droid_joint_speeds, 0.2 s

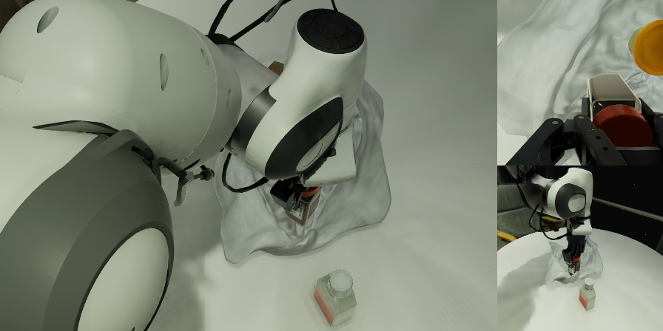R joints 15 39 -15 -108 16 144 86, 624 8 68, -2 1 -100, 100 -9 -2, 43. Camera 217 -146 907, 42 25 -87, 51 -86 0

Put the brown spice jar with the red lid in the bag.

[-0.01, 0.02, 0.02, 0.00, 0.00, 0.03, 0.00, 0.97]
